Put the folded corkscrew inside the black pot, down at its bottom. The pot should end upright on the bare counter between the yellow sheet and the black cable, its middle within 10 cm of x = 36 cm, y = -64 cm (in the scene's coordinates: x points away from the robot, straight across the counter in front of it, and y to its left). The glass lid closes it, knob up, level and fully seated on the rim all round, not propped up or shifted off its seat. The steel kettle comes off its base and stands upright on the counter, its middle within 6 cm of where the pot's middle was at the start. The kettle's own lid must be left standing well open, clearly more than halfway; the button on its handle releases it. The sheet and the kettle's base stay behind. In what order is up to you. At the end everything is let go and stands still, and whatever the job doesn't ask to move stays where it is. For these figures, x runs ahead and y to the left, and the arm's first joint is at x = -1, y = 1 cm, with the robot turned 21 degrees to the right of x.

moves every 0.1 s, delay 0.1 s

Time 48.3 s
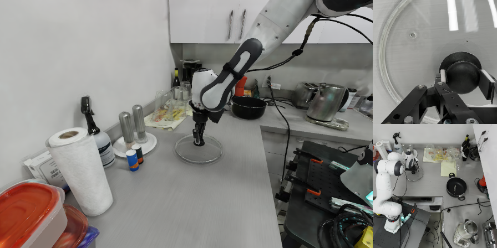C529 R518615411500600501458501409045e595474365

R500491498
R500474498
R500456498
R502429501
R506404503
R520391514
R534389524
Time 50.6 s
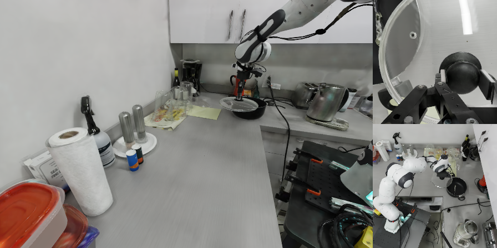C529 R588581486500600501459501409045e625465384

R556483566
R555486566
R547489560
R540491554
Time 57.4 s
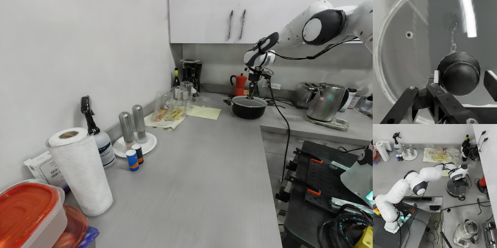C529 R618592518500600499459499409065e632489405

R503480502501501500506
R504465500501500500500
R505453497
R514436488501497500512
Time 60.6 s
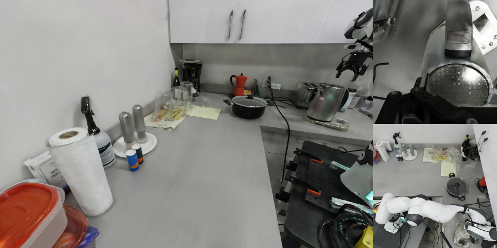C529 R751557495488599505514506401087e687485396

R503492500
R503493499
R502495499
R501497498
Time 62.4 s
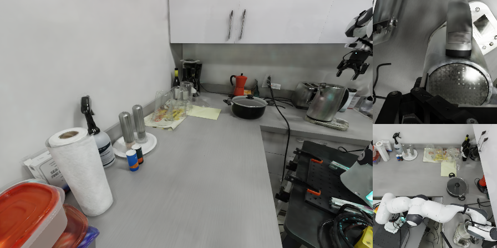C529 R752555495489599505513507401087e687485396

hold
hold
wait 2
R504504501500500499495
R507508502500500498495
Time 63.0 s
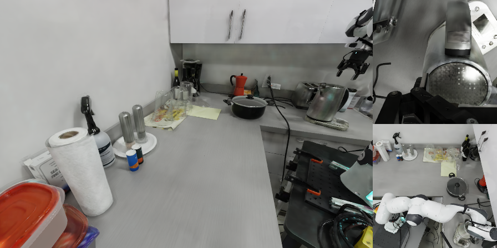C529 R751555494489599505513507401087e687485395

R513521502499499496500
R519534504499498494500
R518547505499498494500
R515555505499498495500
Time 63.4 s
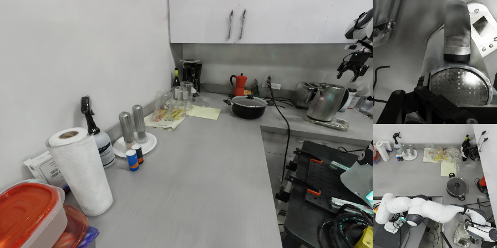C529 R753559494490599505512507401082e687486396

R510550504499497496500
R507541503499497496500
R506526503500496497500
R506516503500496497500
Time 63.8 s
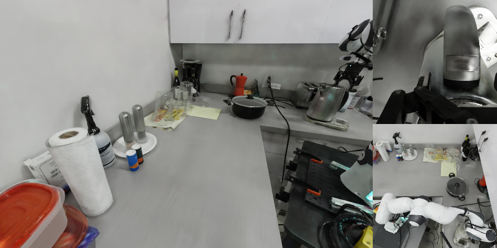C529 R754573495491599504511505401082e688490398

R506510503500496497500
R506509503500496497500
R506509503500496497500
R506508503500496497500
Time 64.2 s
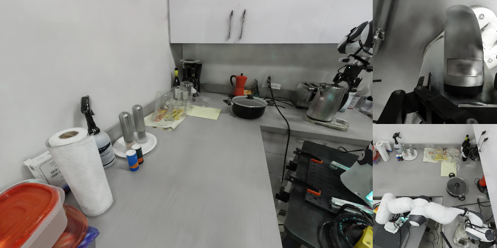C529 R754575495491600504511505401082e688490398

R506507503500496497460
R506507503500496498460
R506507502500496498460
R503507502500496499460
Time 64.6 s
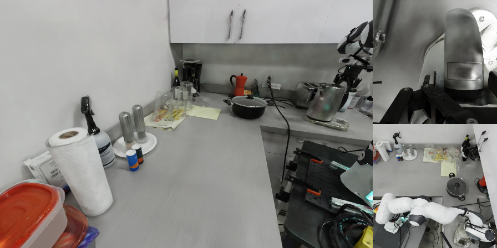C529 R755575495493600505511506401065e688490398

R500508501499496499460
R499508501499497500460
R496508501499498501460
R496508501499498501460
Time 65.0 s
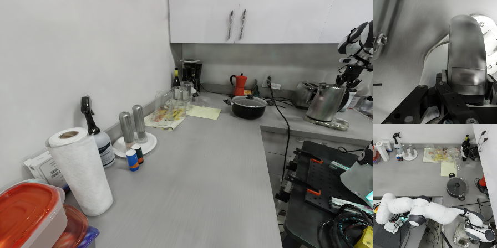C529 R757575495494600505513506401043e688490398

R496508501499498501460
R496508501
R496508501
R496508501
R496508501
R496508501
R496508501
R496508501
R496508501
R496508501
R496508501
R496508501
R496508501
R496508501
R496508501
R496508501
R496508501
R496508501
R496508501499498501525
R496508501499498501525
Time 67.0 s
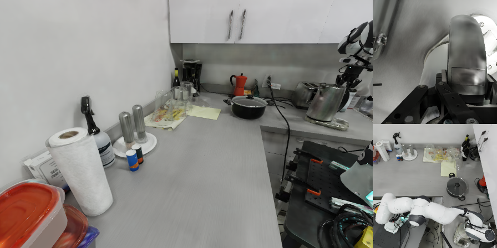C529 R757575495494600505513506401043e688491398

R496508501499498501525
R498506501499498501519
R499501501499499501510
R501496502
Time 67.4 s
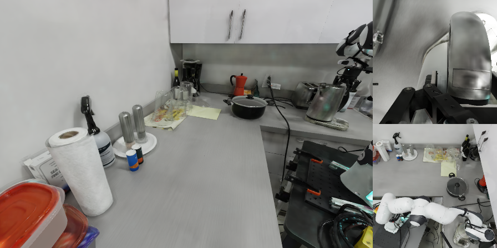C529 R756578495494600504514505401067e688492399

R501494501
R502495501
R502496500
R502497500
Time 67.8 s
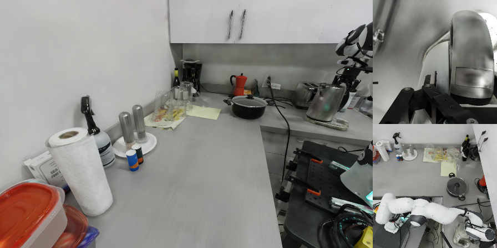C529 R755577496493600504515505401068e688493399

R503499499
R503500499
R503501500
R502501500
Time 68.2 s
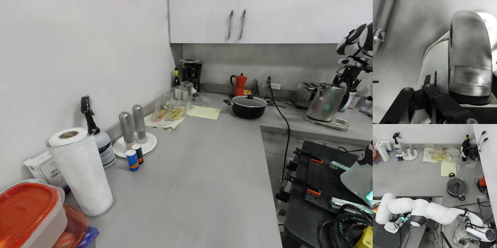C529 R755577496493600504515505401068e688493399

hold
hold
hold
R501500501501500499460
R501501501500500499460
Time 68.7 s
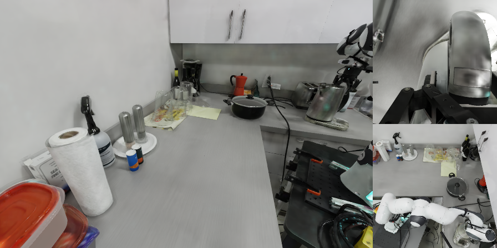C529 R756577496492600504515505401066e689493399

R501501501500500499460
R499501500500500500460
R497502500500500500460
R496503500500500501460
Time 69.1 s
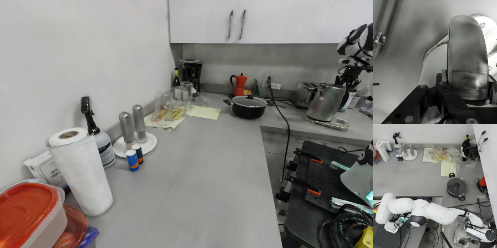C529 R757576496494600504515505401043e689493399

R496503500500500501460
R496503500500500501460
R496503500
R496503500
R496503500
R496503500
R496503500
R496503500
R496503500
R496503500
R496503500
R496503500
R496503500
R496503500
R496503500
R496503500
R496503500
R496503500
R496503500
R496498499
R496492499
R492479499
R488466498
R468454497
R449443496
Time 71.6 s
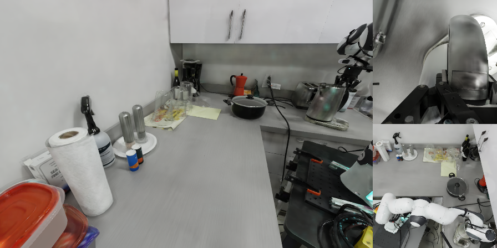C529 R756576496494600504515505401043e688492399

R428431496500504502490
R415422496501507502490
R410419495501510502490
R414421492501511500490
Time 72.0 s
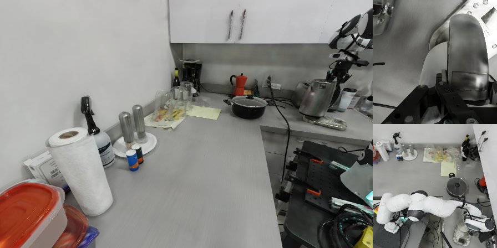C529 R737567499493600502514503401043e679482397

R420424490501512500490
R425427489501513499490
R427430487501514499490
R427432486501514499490
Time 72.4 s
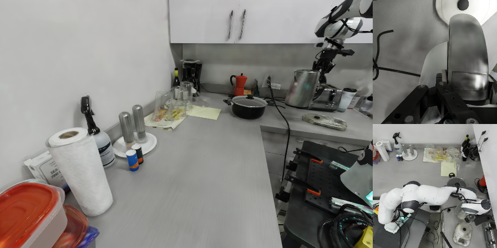C529 R709553501493600502504502400043e666468391

R425434482501514499490
R423436480501514500490
R423440476502510500490
R425443473502506500490
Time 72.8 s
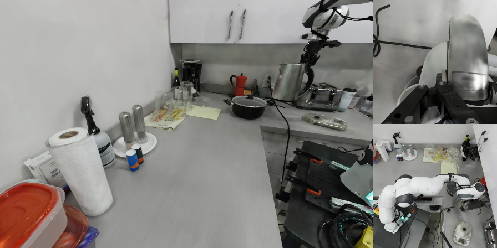C529 R683542499493600501493500400043e657460384

R426449468503498500490
R427452464503493500490
R429458459503489500490
R430462456504487500490
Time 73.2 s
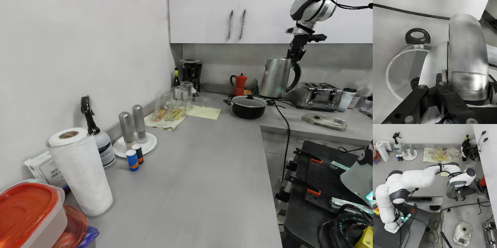C529 R656536493493600499498499400043e651454375

R432467453504486500490
R435470452505487500490
R437473451506487500490
R438475451507487500490
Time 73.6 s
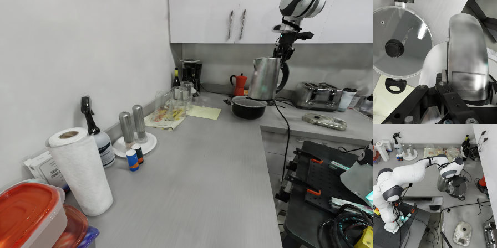C529 R631534479493600495516497401043e647448364

R440476449507487501490
R441478448507487501490
R443479446507489501490
R444480446507490501490
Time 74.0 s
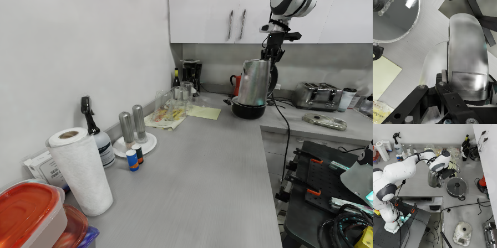C529 R608536462494600494533496406043e645445354

R446482445507492501490
R447483445507493502490
R448484445507494502490
R448485445507495503490
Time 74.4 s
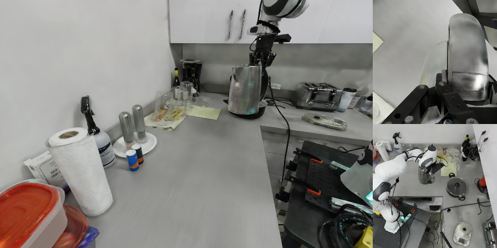C529 R588539443496600494545496411043e644443345

R448486444507495504490
R448487443506495504490
R448487442506496505490
R447488441505496506490
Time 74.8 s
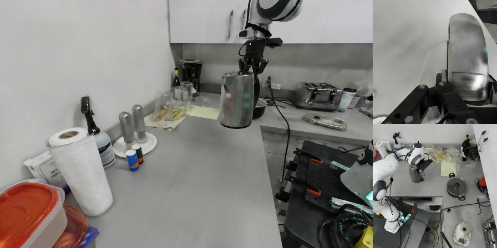C529 R571544423499600495554496416043e644443338

R447488441505496507490
R446488441504495507490
R445489442504495507490
R444489443503495507490
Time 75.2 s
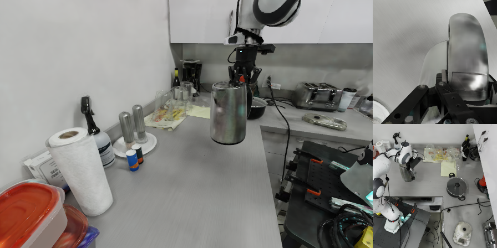C529 R555549401500600496562497421043e643443334

R441489443503496507490
R438491444502496507490
R436492444501495506490
R433493445501495506490
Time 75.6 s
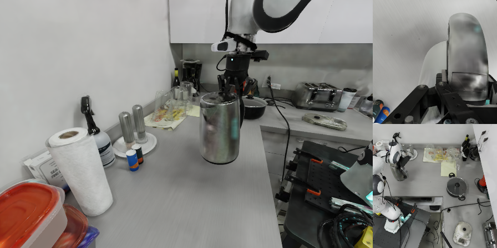C529 R541554378500600498569498427043e640443333

R430493447501495506490
R427492450502495506490
R425493450502494505490
R423494449501494505490
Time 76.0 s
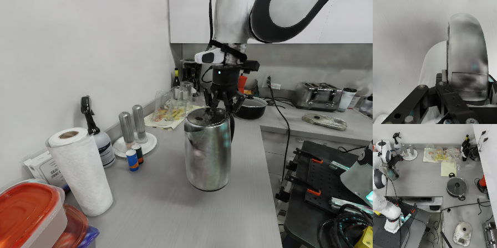C529 R526560356500600498575498434043e632445337

R422494448501495505490
R420495447500495505490
R425498454500496505490
R430502461500496505490
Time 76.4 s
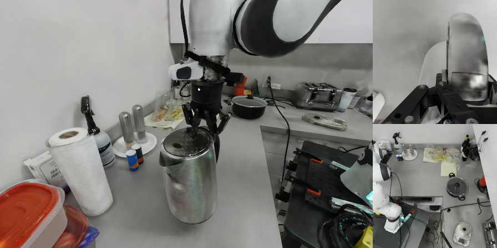C529 R511565335500600498582499442043e619449343

R443506477500498505490
R453509489501500504490
R463507502501502505490
R468503510502503505490
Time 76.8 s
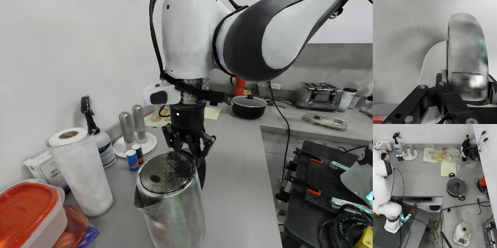C529 R501574322501600497585497447043e606457347

R472498514502504506490
R475494515502504506490
R477491514502504506490
R480493513503503505490
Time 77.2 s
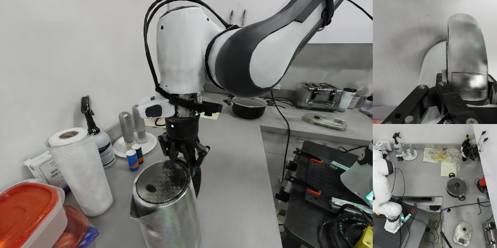C529 R498579322500600496585497447042e602460349

R481495513503503504490
R482498513503503504490
R483500513502504504490
R483502513502504504490
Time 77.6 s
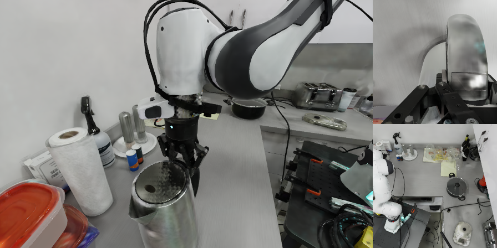C529 R498579322500600497585499447042e602460349

R484502512502503504490
R485502512502503503490
R486502511502503503490
R486502512502503503490
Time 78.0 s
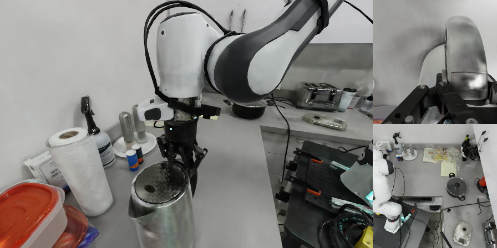C529 R497581323499600496585499447042e601461349

R486502512502503503490
R487502512502503503490
R487501512502503503490
R487501512502503502490
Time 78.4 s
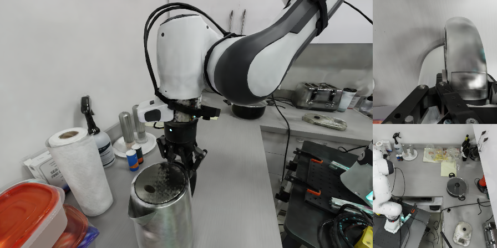C529 R497581323498600497585500447042e600461349

R487501512502504502490
R487501512502504502490
R488500512502503502490
R490500510501502502490
R493500508
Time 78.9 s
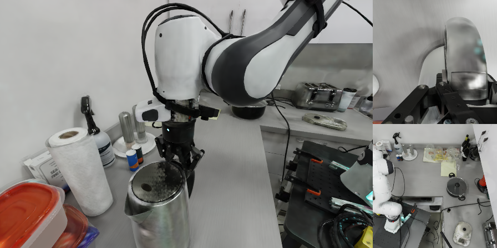C529 R495581324497600498584501445042e600462348

R497500505
R500500502
hold
hold
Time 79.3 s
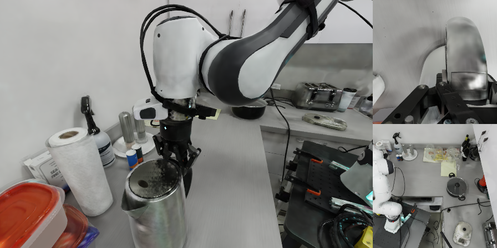C529 R493581325496600498583502444042e599462349

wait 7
R502500500500500500520
R502500500500500500520
R502500500500500500520
R502499500500500499513
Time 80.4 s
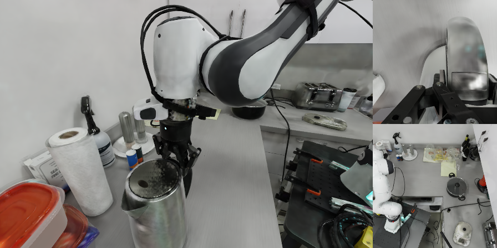C529 R493582326496600498583503445052e599462349

R502498500500500499505
R501498500
R501498500
R501498500
R501498500
R501498500
R501498500
R501498500
R502492500
R501486500
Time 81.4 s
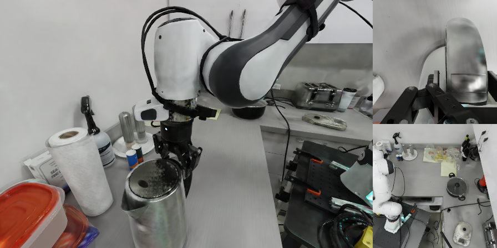C529 R493582326496600498583502445062e599462349

R503474501498500501500
R504464502496500502500
R509462507487500506500
R513464511480498511500
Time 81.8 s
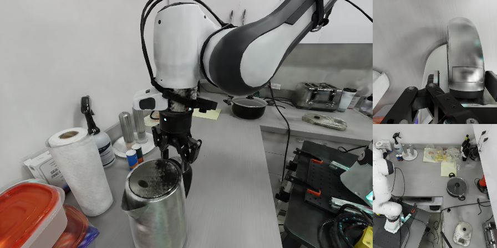C529 R493575326495600497582503443061e603460349

R516471516477498513500
R517478519478498515500
R514486515484499512500
R511491509490499510500
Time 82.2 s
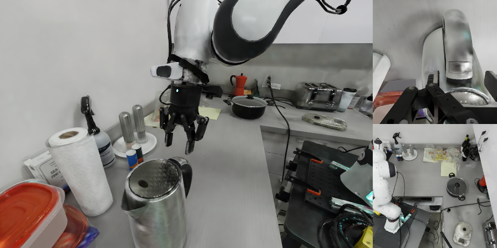C529 R495566330485595473583497444061e612454352

R506498502495499507460
R502502496498499506460
R499506495499499504460
R498508495500499504460
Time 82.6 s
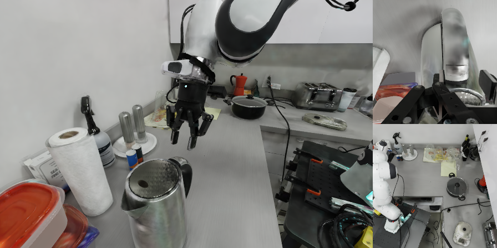C529 R498565332481593467583497444044e616453354

R496509496500500504460
R494511496499500504469
R493511496499499503478
R492512496499499503488
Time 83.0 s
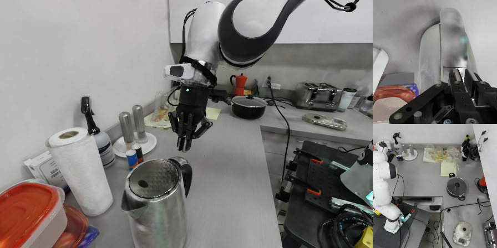C529 R498567330481592467583498444008e615453354

R491512497500499503500
R491512498500500503500
R491513499501500503500
R491513499501500503500
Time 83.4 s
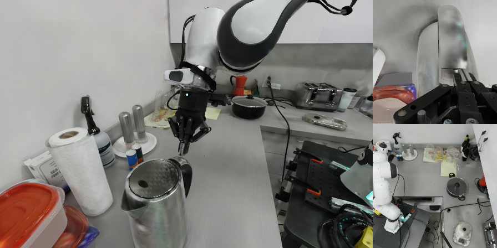C529 R498569329481592466583497444000e614454355

R491513499501500503500
R491513499
R491513500
R492513500
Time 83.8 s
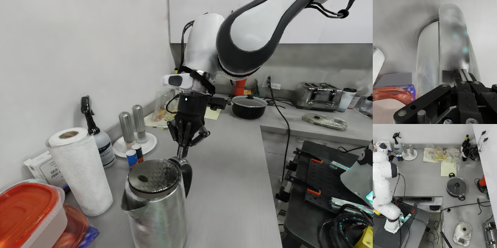C529 R497571328480592466583497445000e612455355

R492513500
R493513500
R494508501
R496503503
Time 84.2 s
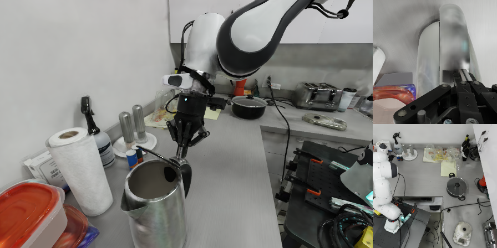C529 R497571328480592466583498445000e612455355

R499489508
R502475513
R507455520500500501540
R513439524500500501540
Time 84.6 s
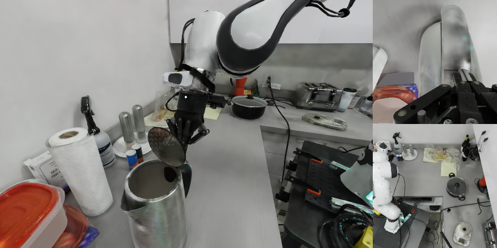C529 R497569330479592466583498444001e614454354

R515435524501499502540
R516438521501499502540
R513453514501499502540
R510466509500499502540
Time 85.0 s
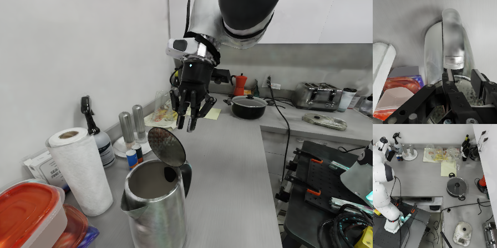C529 R500552337479592467583498444033e623449348

R506481505500499502540
R503490503499498502540
R501495502499498502532
R500497501498499502524
